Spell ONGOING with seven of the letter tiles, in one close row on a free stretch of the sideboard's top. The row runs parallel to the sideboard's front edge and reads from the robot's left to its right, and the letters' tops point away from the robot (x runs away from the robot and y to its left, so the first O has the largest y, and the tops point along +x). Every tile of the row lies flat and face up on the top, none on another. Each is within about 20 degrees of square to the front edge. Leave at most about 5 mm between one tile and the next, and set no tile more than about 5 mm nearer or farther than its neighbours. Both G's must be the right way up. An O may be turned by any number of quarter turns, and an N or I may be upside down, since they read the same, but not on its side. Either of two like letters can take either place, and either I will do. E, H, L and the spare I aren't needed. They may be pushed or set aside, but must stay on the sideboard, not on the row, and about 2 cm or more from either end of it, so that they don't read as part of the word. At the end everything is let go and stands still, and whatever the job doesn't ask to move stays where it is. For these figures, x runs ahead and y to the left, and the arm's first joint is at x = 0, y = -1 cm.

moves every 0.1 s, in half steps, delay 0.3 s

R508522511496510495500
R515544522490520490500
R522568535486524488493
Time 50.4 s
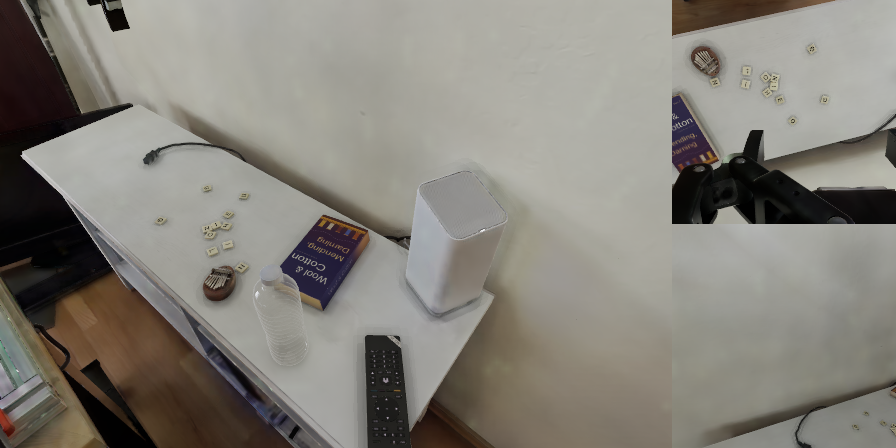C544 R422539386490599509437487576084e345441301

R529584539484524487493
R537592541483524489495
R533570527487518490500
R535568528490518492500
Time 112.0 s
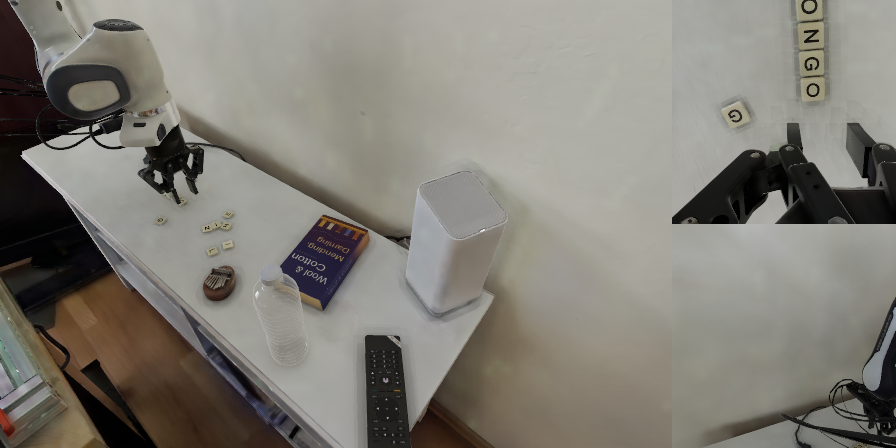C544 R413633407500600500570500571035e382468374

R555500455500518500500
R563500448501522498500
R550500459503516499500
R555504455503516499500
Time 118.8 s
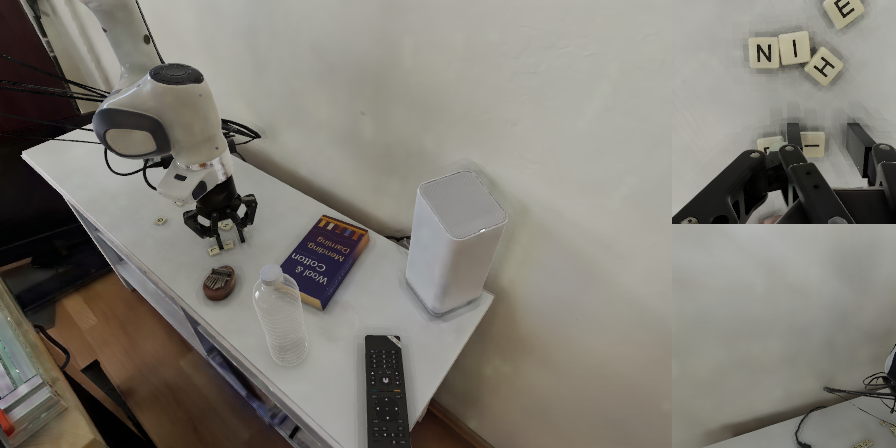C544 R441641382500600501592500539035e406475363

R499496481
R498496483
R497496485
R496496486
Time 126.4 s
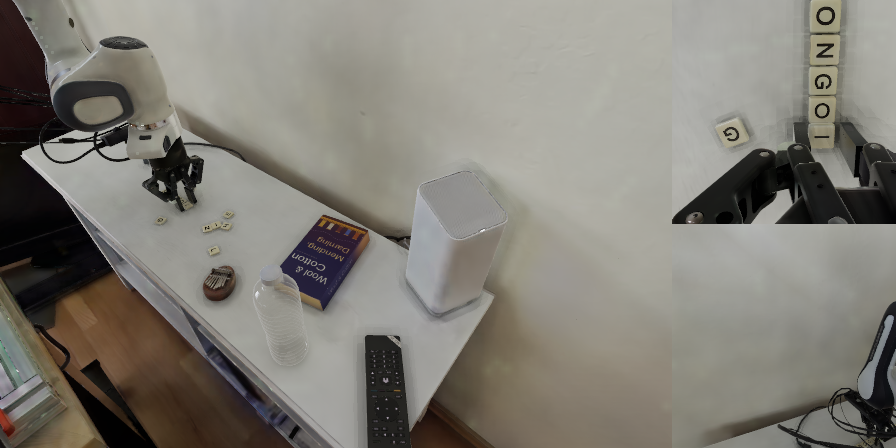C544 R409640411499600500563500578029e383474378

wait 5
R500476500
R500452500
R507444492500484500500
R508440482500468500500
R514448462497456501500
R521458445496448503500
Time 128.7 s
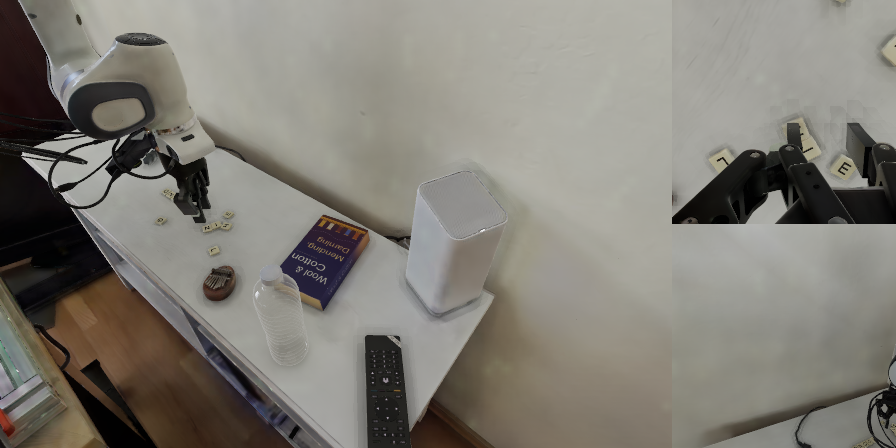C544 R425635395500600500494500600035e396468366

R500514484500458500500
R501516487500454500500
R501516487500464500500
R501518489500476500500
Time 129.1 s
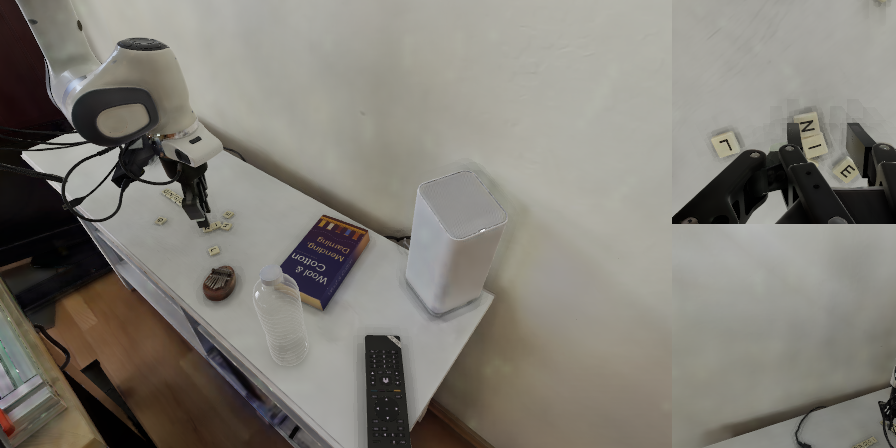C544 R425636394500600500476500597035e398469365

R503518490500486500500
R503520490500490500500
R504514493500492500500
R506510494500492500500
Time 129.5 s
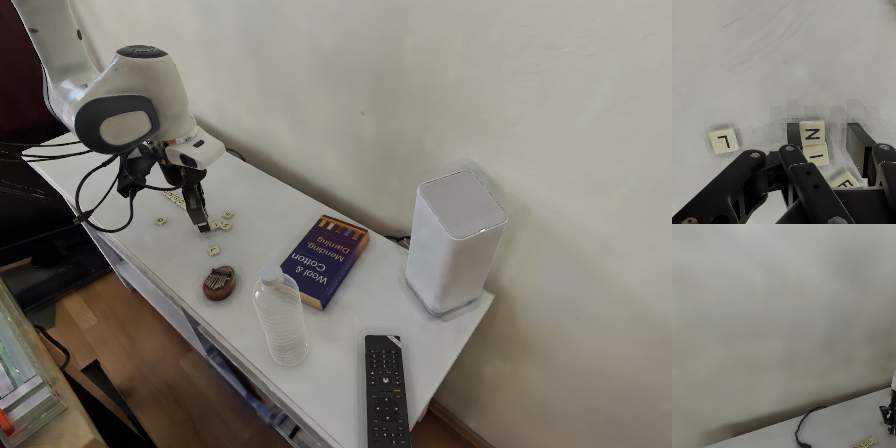C544 R425638393500600499465500594035e400471365

R506504497500492500500
R508500498500492500500
R508500498500494500500
R507500495500494500500
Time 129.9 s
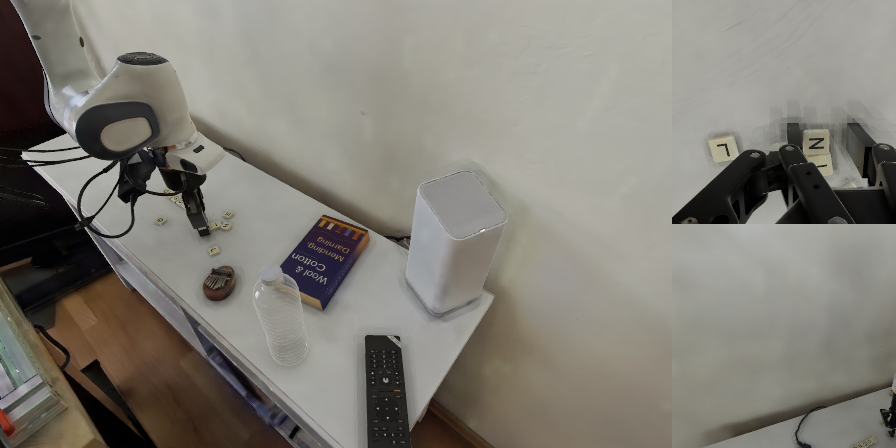C544 R424640392500600499464501593035e401473366

R507500495
R505500496
hold
hold
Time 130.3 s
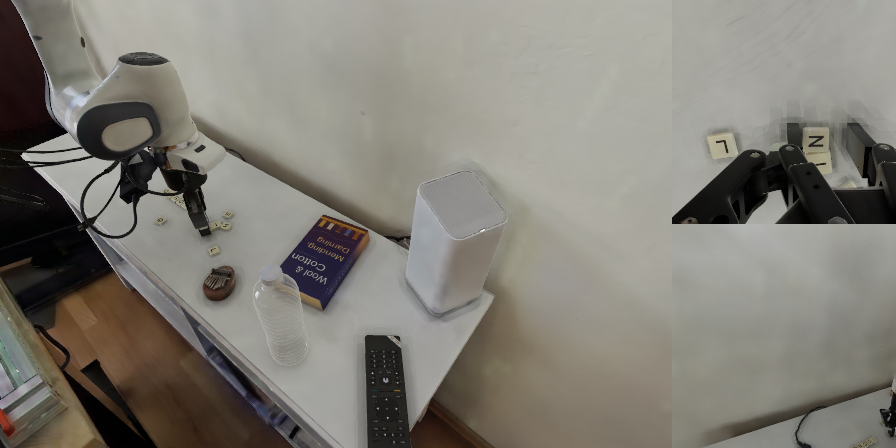C544 R425640392500600499462500593035e401473366

hold
hold
R498502499
R498504499
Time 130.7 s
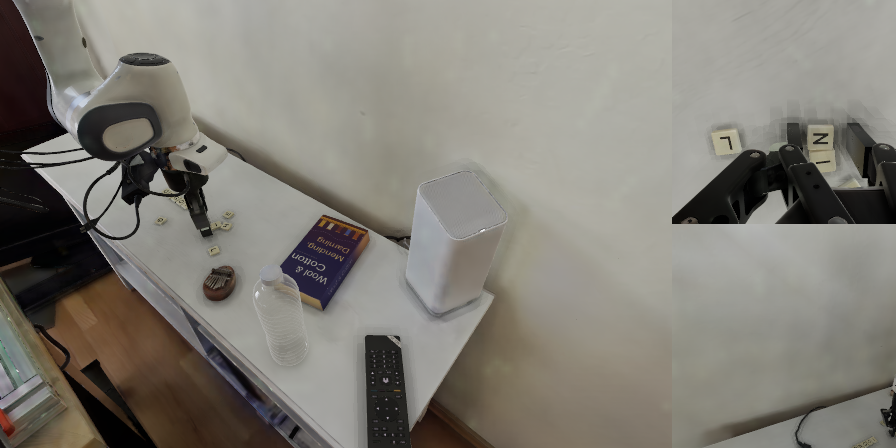C544 R425641392500600499461500592035e401473366

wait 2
R499502502500500500466
R501500503500500500466
R501500503500500500469
R500500500500500500479
R498500499500500500483
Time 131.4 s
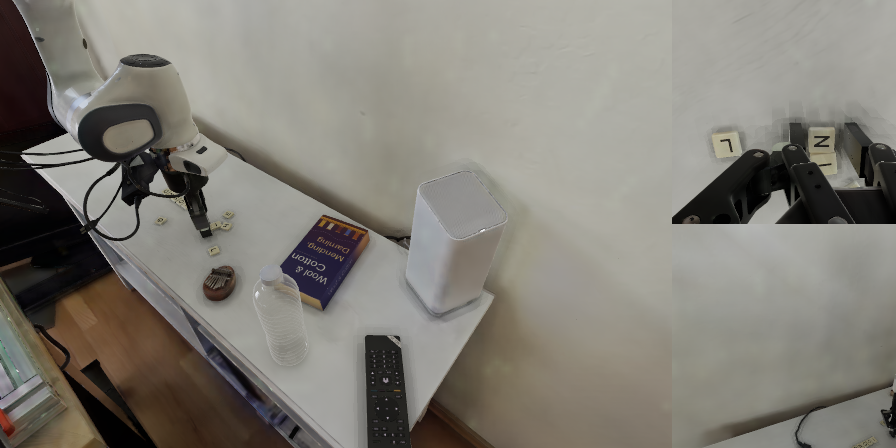C544 R425641392500600499461501592026e401473366

R498500499500500500483
R498500499500500500483
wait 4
R498474499
R498448499
R495442504500516500490
R490438506500532500490
R481448510499546502490
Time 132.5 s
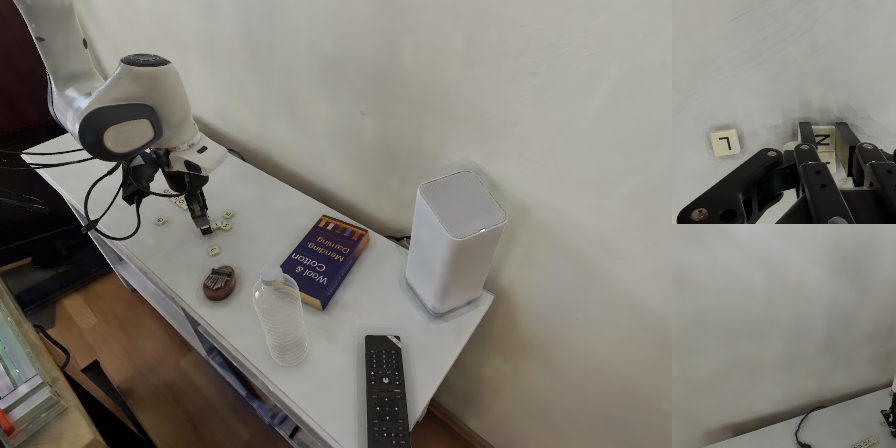C544 R426640392500600500461500592017e401472366

R471460516499552502490
R465470522499556502490
R464476524499558502490
R464480524499558502490
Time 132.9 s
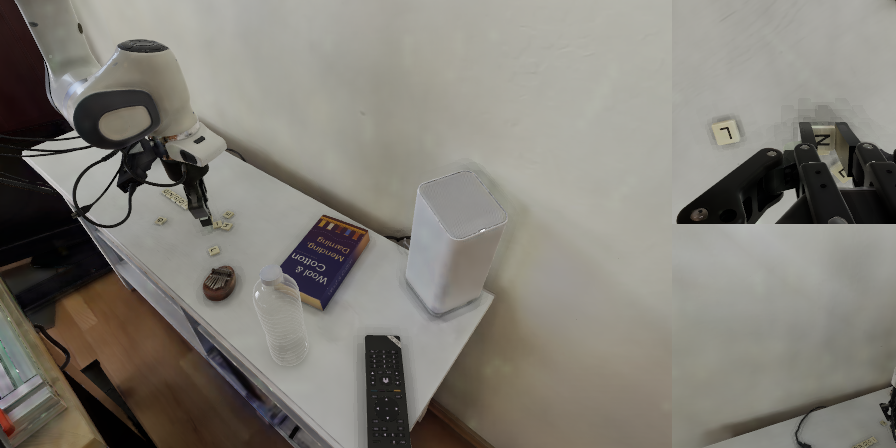C544 R426635394500600500476500597017e398469365

R468482525499560502490
R471484527499560502490
R475486529499560502490
R478490531499560502490
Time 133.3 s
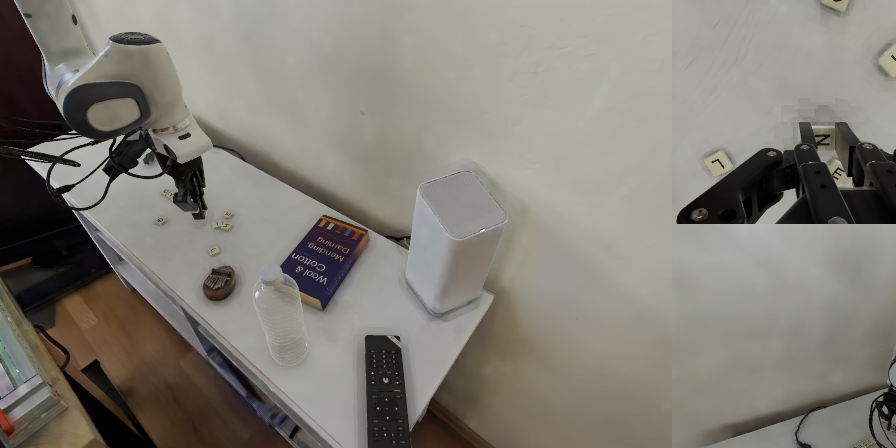C544 R422634398500600500501500600017e394468367

R479494530499560502490
R482498529499558502490
R482504529499558502490
R486512522499560502490
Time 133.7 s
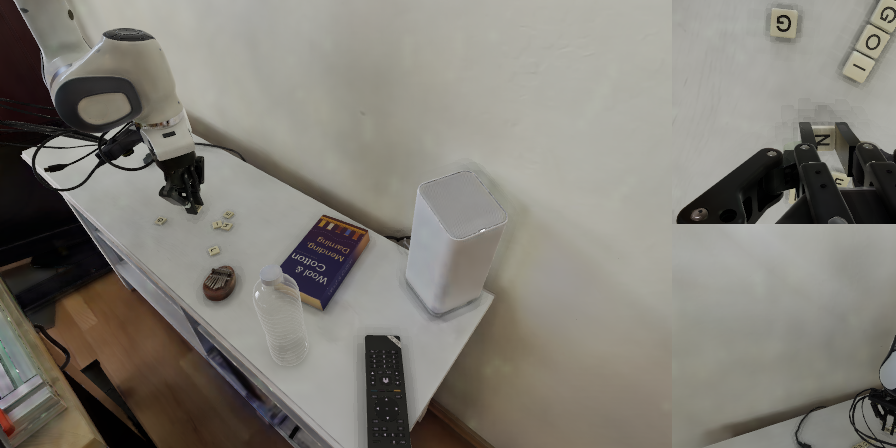C544 R418634402500600500528500596017e389468370

R489518519499560502490
R493526512499544502490
R498530508499528502490
R499530506499518502490
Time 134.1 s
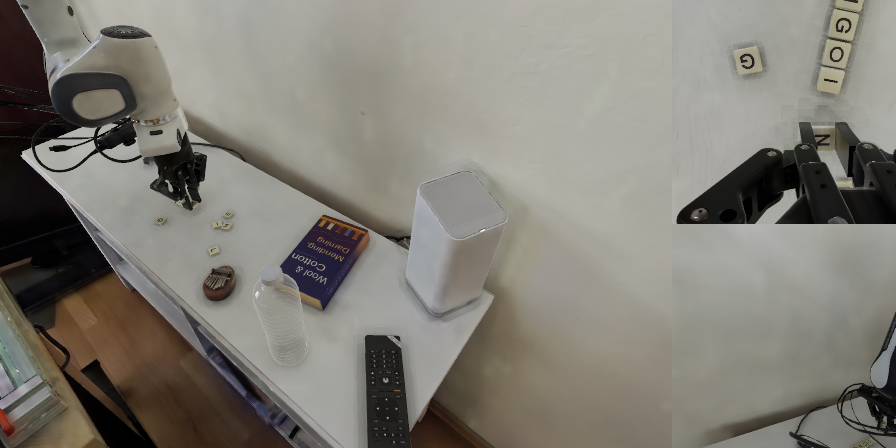C544 R416635405500600501553499585017e387469373

R501522507500514500490
R497516510500512500490
R496510511501510498490
R491506516503510499490
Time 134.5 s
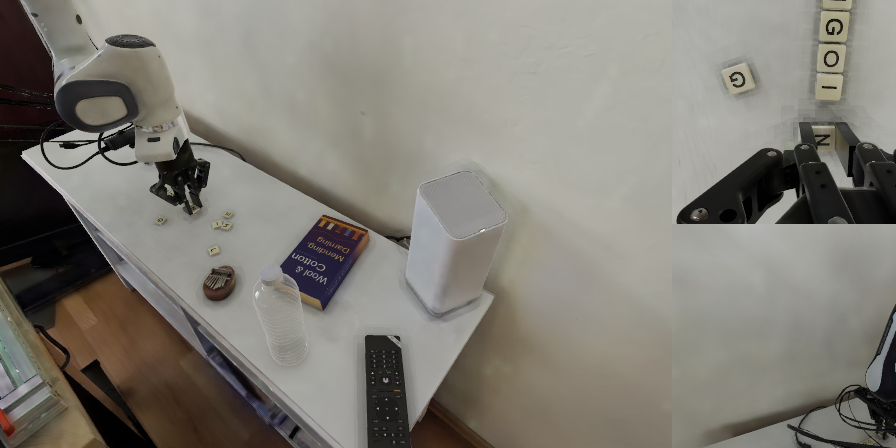C544 R415639405499600499559501581017e387472375

R487504520503508499490
R489502519503508499490
R494500515501510498490
R496498511501510498490
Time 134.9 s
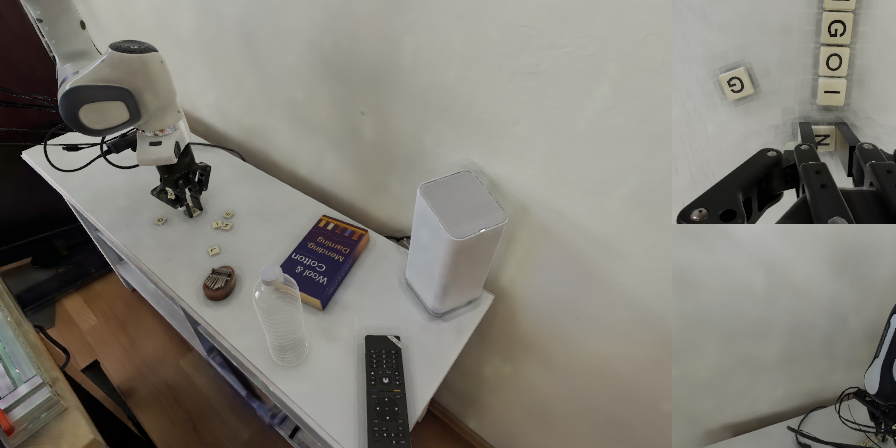C544 R415640405499600499560501580017e387474376

R497498510501510498490
R498498508501508498490
R498498508501508498490
R498498508501506498490
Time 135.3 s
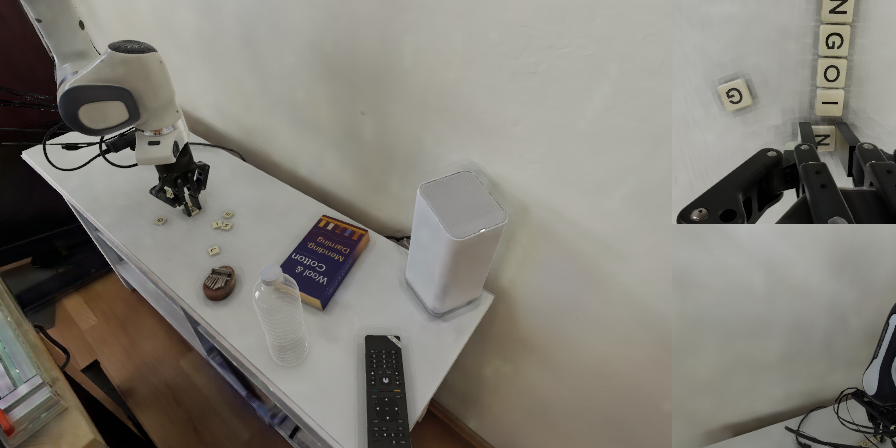C544 R413641406499600499560501580017e387474377

R499498506
hold
R502500501
hold
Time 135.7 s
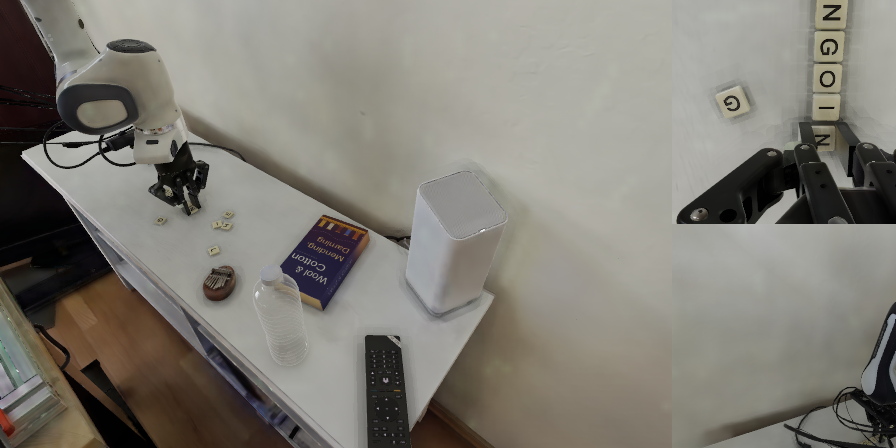C544 R413640407499600500562501578017e386474377

hold
R500500500
hold
hold
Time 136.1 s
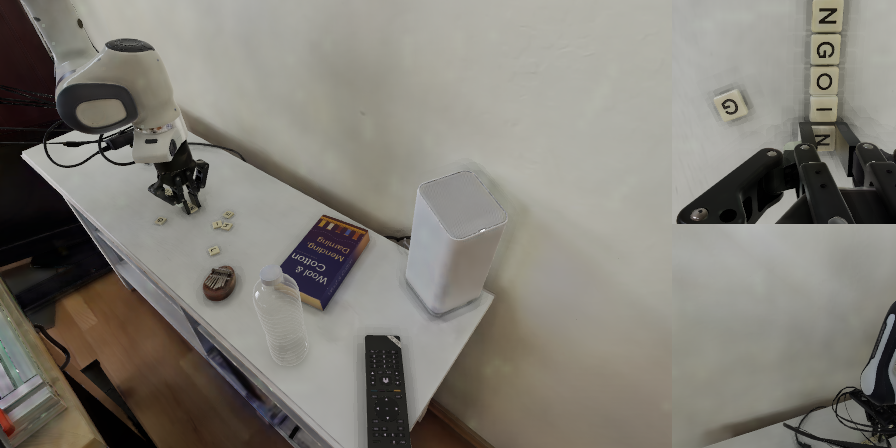C544 R413640408499600500563500578017e386474377

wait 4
R500500500500500500517
R500500500500500500517
R500500500500500500517
R500500500500500500509
hold
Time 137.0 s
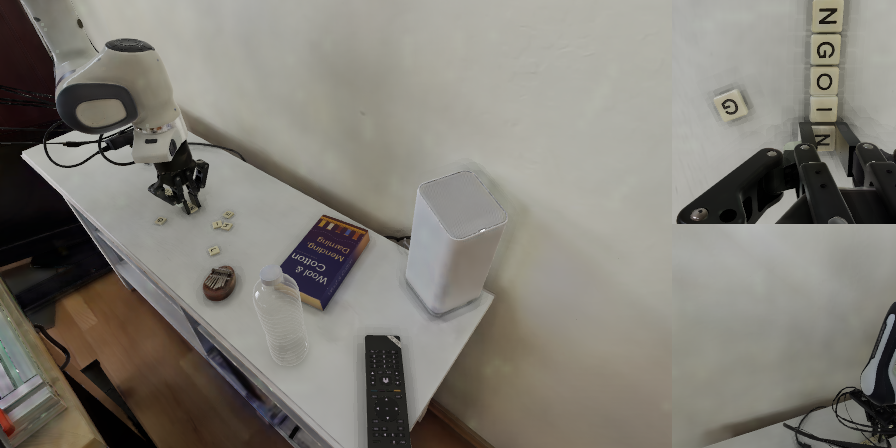C544 R413640408499600500563500578021e386474377

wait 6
R500476500
R500454500
R492444498500516500500
R481438494501532503500
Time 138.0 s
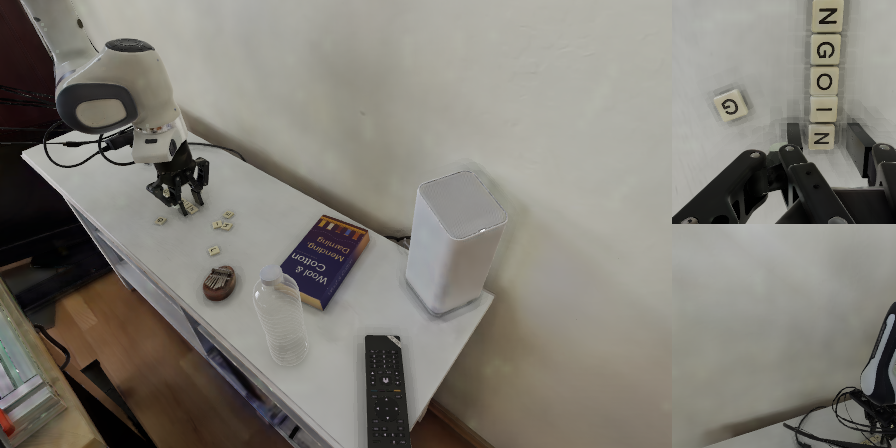C544 R413640408500600500563500578035e385474377

R467444482500544504500
R458452472500550504500
R454462468499552506500
R453470465499552506500
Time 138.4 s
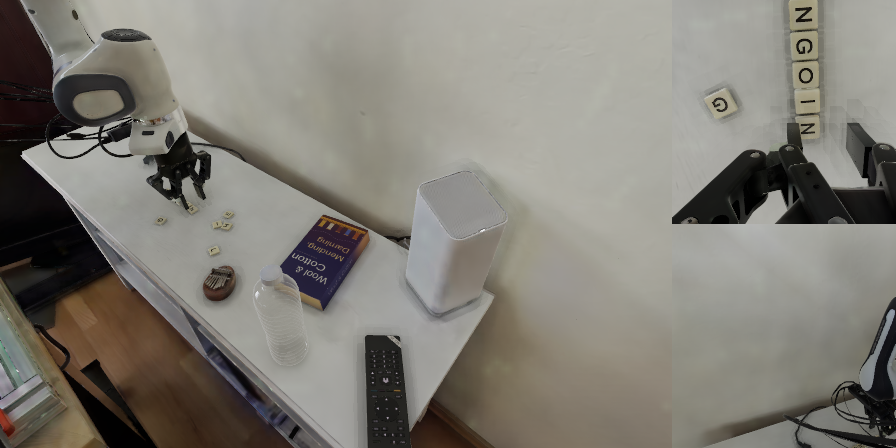C544 R414635409502600501572498570035e381471377

R455476466499552506500
R457480467500552504500
R458482468500554504500
R459486470501554503500
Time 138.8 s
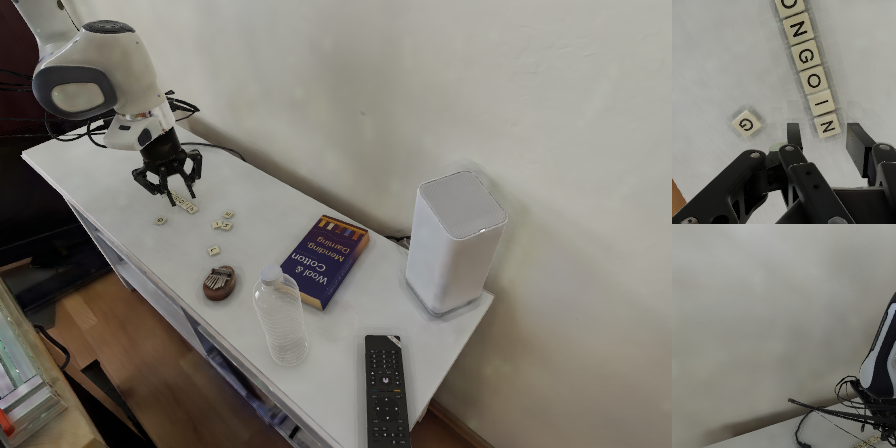C544 R410633406502600500586499551035e377468376

R460488473501554503500
R459492475502552501500
R461496476502552501500
R463502475502552501500
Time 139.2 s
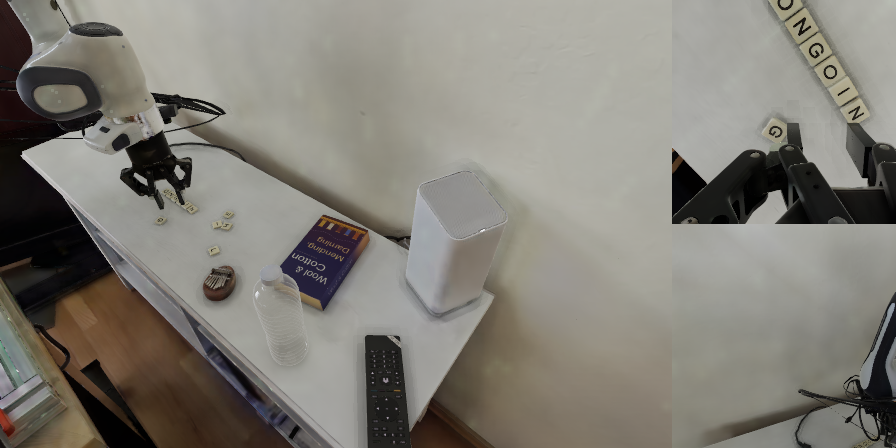C544 R405633402500600499598500522035e374467376

R473512478502552501500
R483520481501550503500
R492520486501538503500
R500520496501540503500
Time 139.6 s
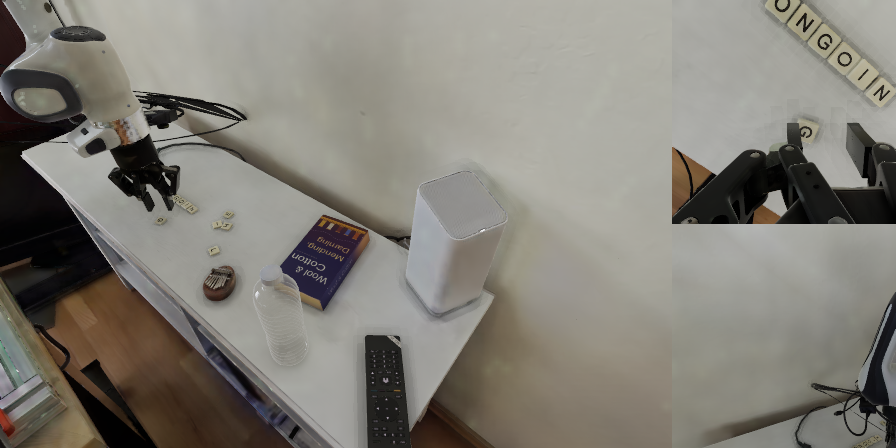C544 R400634400501600500600499499035e374468376

R503520504502544501500
R502520505502534501500
R499522506502520501500
R498522503502510501500
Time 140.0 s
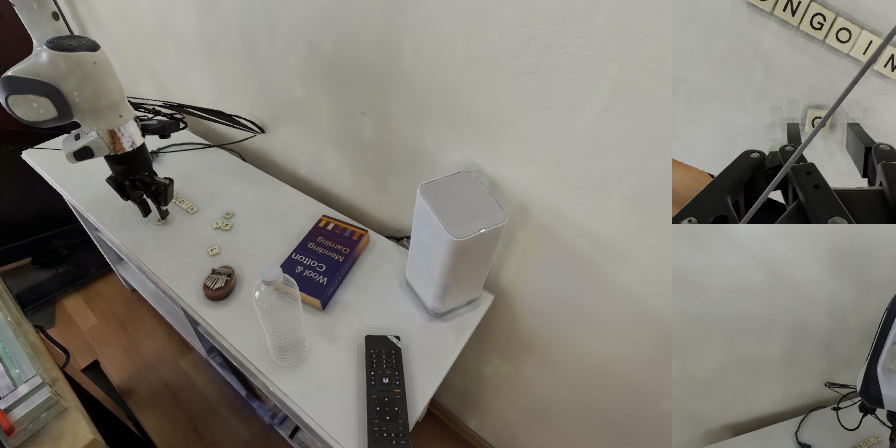C544 R398636398500600499597499477035e377470377

R499520502502506501500
R501514503
R504508505e543514492
R506502506e532506492
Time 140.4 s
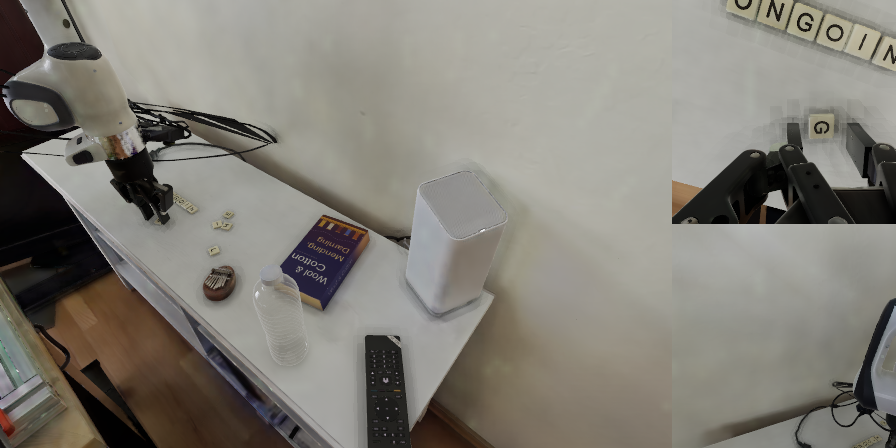C544 R397639398501600499594499466035e380473379

R503500506
R500496504
R498496503
R499496502
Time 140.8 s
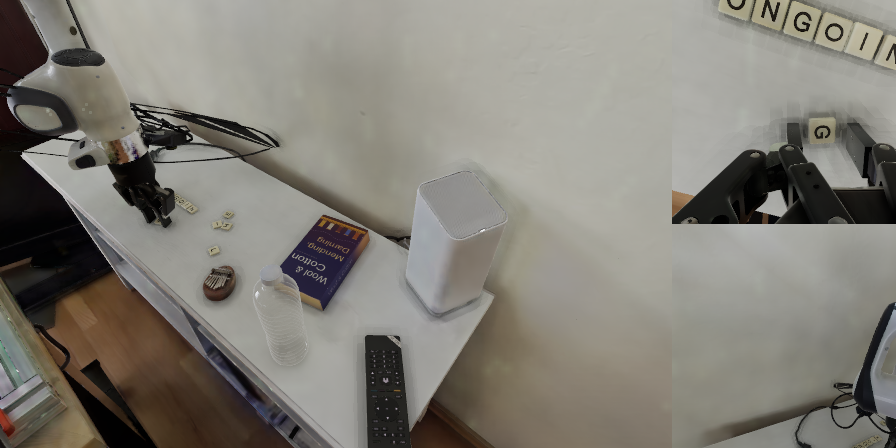C544 R398641398501600499594499465035e384475379

R499496497
R498496495
R498498495
R499496497
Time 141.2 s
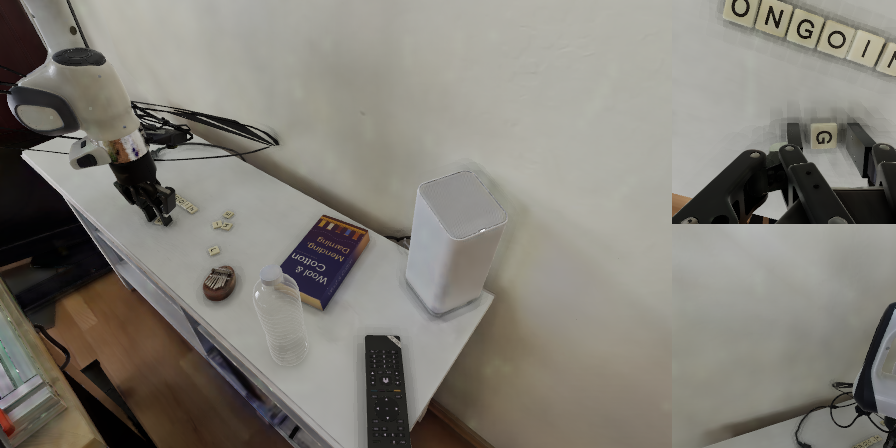C544 R398641399500600500594500466035e386475378

hold
hold
hold
hold
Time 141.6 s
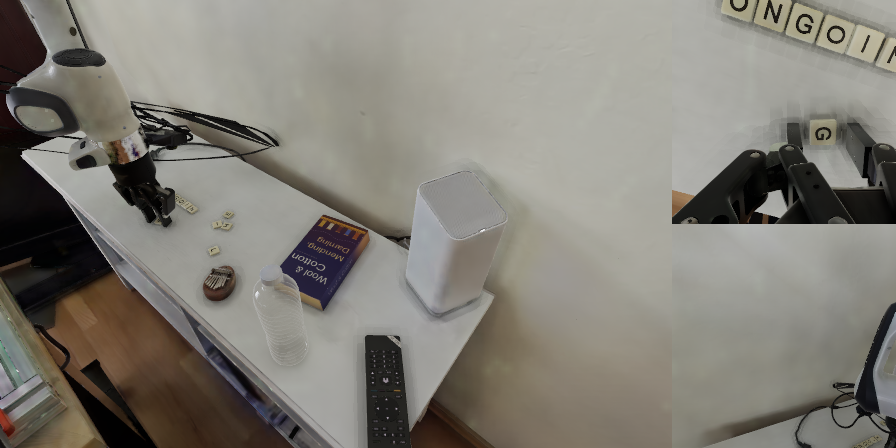C544 R398641398500600500594500466035e386475378

hold
hold
hold
hold
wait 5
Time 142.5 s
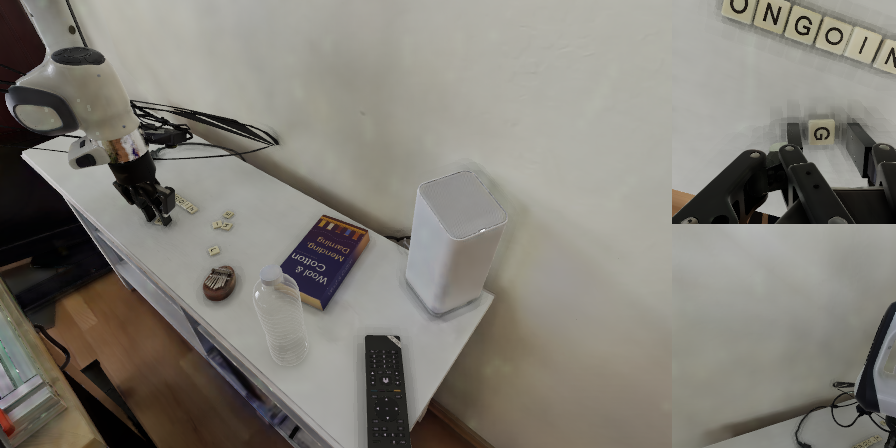C544 R398640398500600500594500466035e386475378

hold
hold
hold
R498506499
R498510499
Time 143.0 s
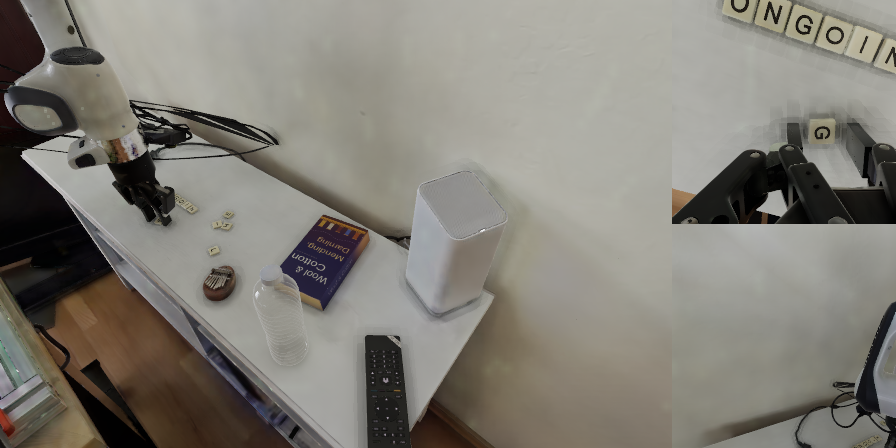C544 R398640398500600500594499466035e386475378

R499510502
R500510500
R500510500e522512498
R500510500
R500510500502500501466
R500510500502500501466
R503510499500500500469e519512499
R505510496498500499479e507510504
R502510497498500499483
R502510497498500499483
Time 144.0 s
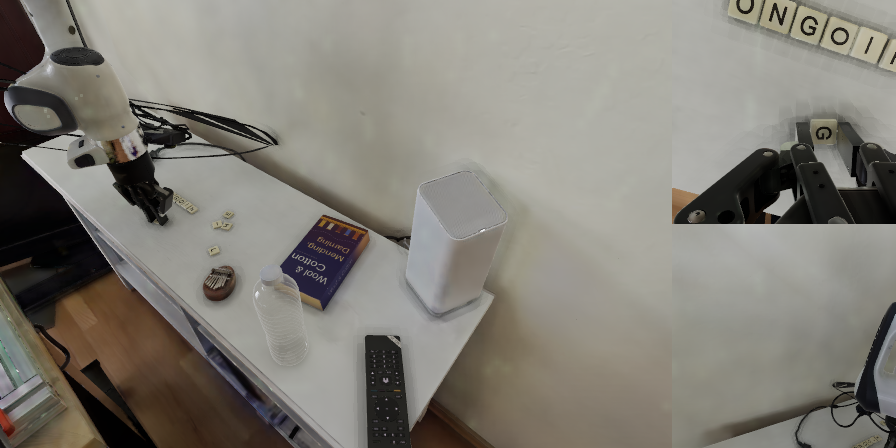C544 R397640398499600501594501465017e388475377

R502508497498500499483
R502508497
R502508497
R502508497
R502508497
R502480497
R502452497
R507446499498484499490
R506440506500470500490
R511446513503458502490
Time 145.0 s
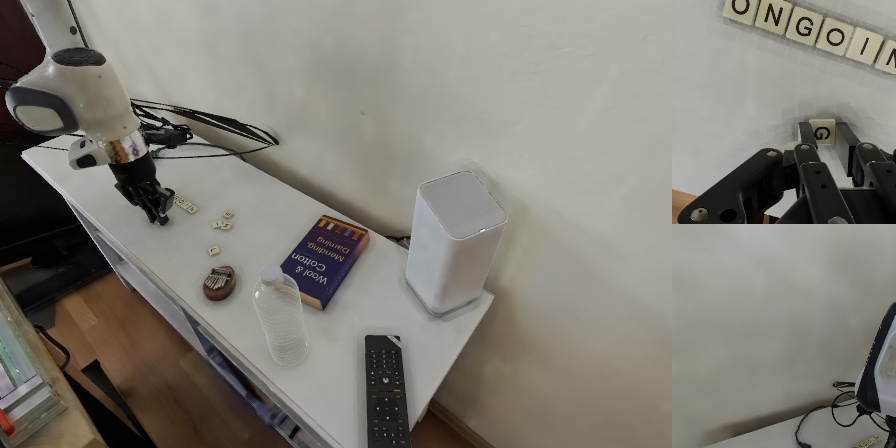C544 R398640398500600500594500466017e387474377

R519456511503452504490
R530466508502448505490
R536472506502446505490
R536474509502444505490
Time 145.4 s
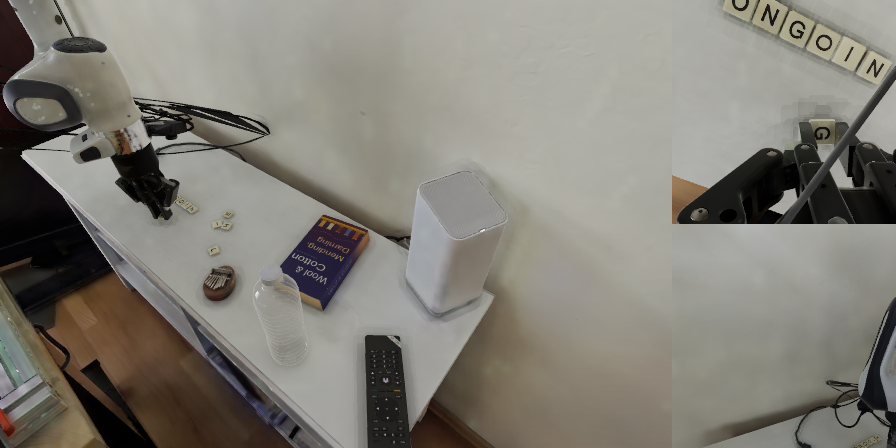C544 R402636398502600499598498480017e378470377

R533476511503444506490
R535480515503444506490
R538482519503444506490
R541486521503444506490
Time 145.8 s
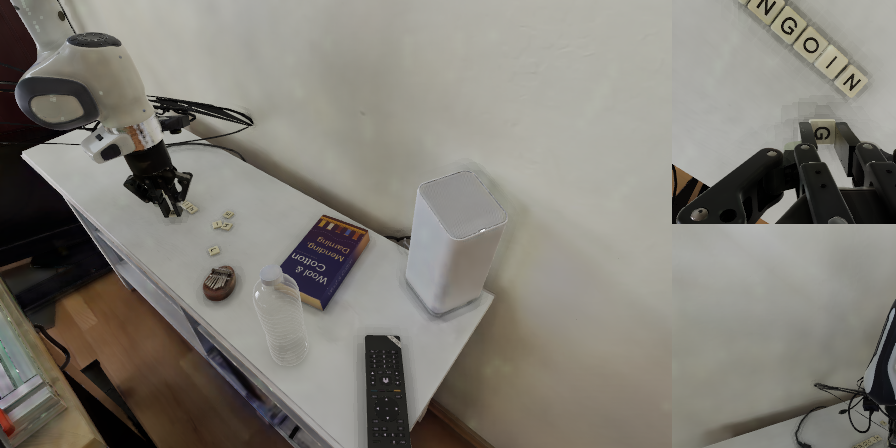C544 R408635398502600498600498506017e379469376

R541488521503444506490
R539494520503444506490
R538498519503444506490
R531506517502444505490
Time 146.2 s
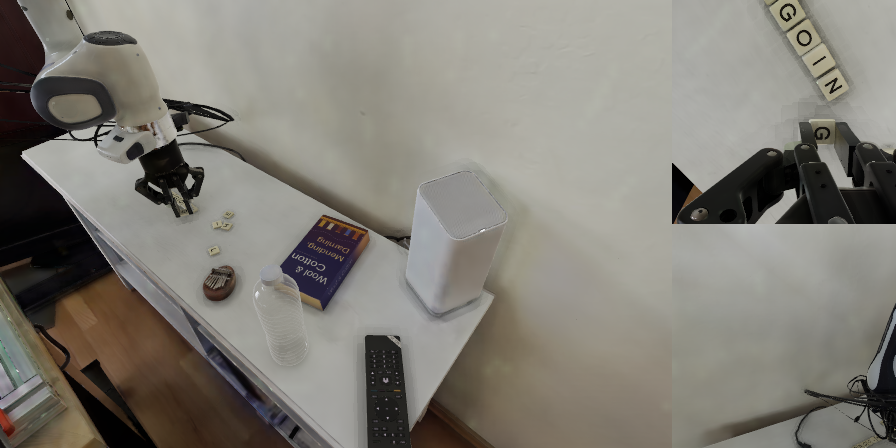C544 R415635399502600499593499537017e383469374

R524514515502444505490
R512518516503444504490
R503518515503444504490
R500518516503460504490
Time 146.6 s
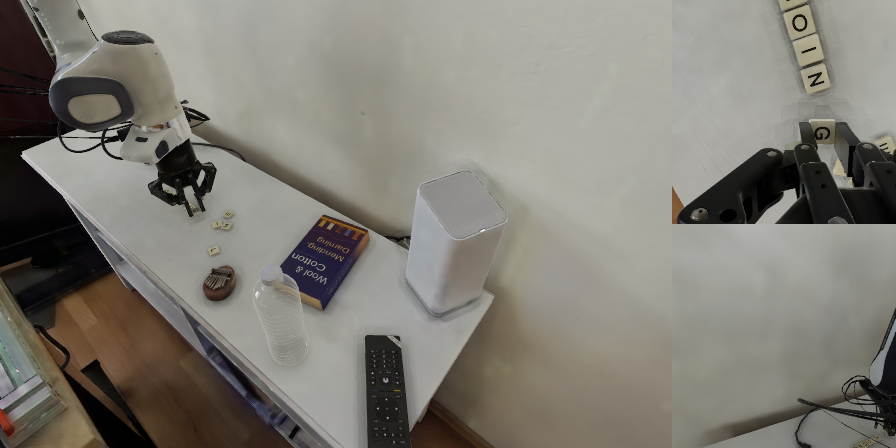C544 R420635400501600499582499558017e387470373

R502518517502476501490
R497514521502488501490
R494512524503492499490
R494506524504494500490
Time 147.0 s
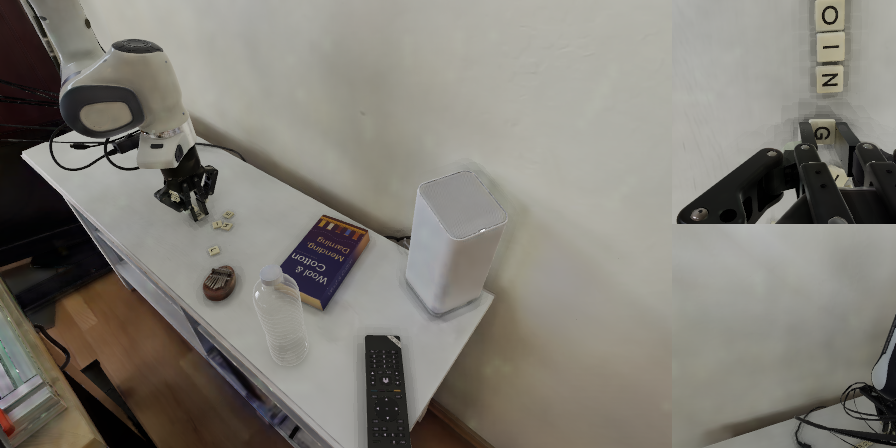C544 R420639400500600498566501576017e390472373

R493502526503494499490
R488502525
R492502523
R492502518
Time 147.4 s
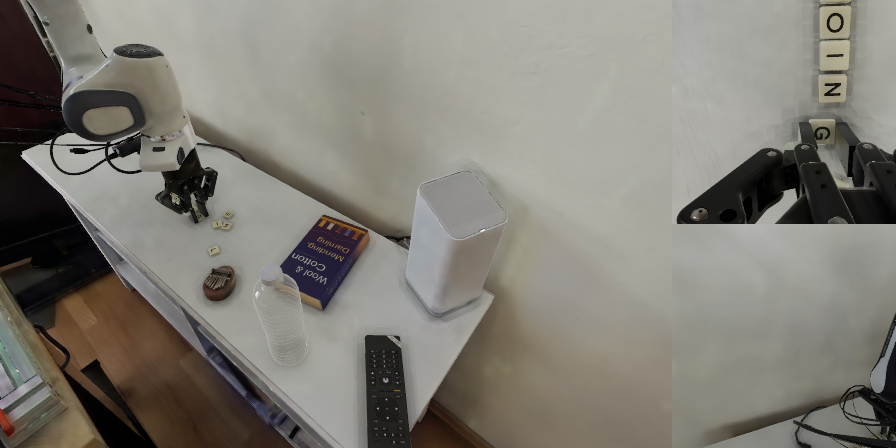C544 R419640401500600499564501577017e391474374

R495502518
R496502516
R496502516
R496502516
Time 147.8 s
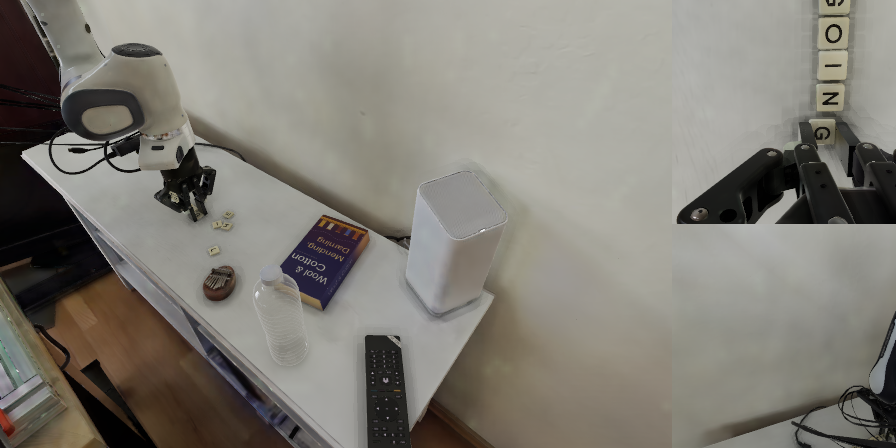C544 R418640402500600499564501577017e390474375

R494502515
R496502511
R497502505
hold
hold
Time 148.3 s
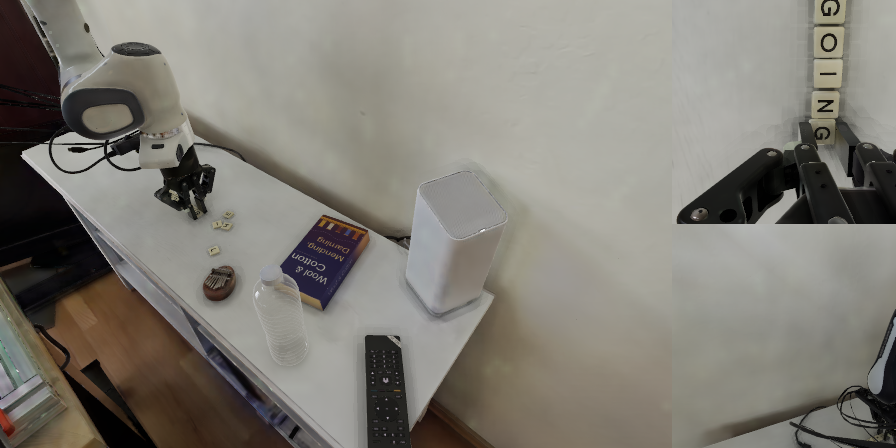C544 R417640404500600500562500578017e390474375

R497502501
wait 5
R498502499499502502517
R498502499499502502517
R498502499499502502517
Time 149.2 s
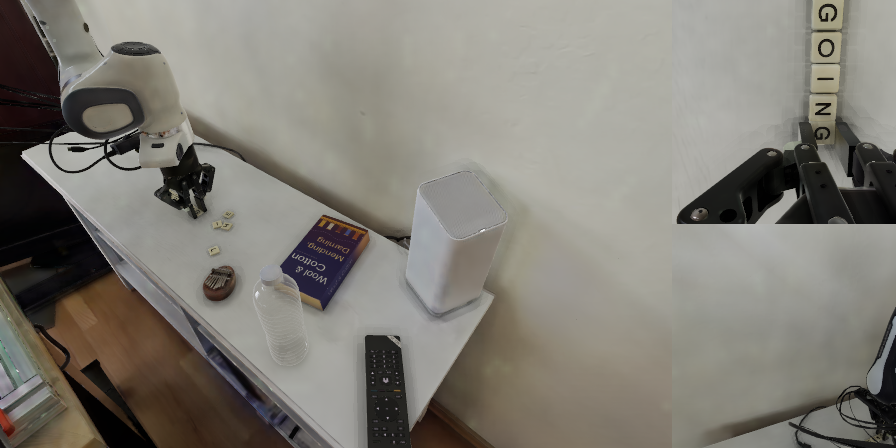C544 R417640404500600500562500578017e389474375

R498498499502502501509
R500500500500500500500
hold
hold
